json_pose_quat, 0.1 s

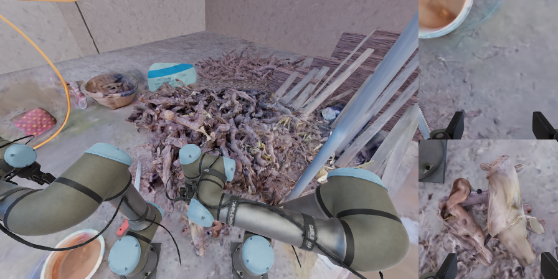R 192 -20 352, -15 -5 -99, -9 100 -4, 87. L 269 700 378, 0 -1 -100, 19 98 -1, 74. Camera -114 -67 1073, 70 0 -71, 0 -100 0
{"right": {"position": [0.192, -0.020, 0.352], "rotation": [0.077, 0.042, -0.996, 0.023], "gripper": 0.087}, "left": {"position": [0.269, 0.700, 0.378], "rotation": [0.001, -0.095, -0.996, 0.003], "gripper": 0.074}}

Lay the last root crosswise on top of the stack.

{"done": true}
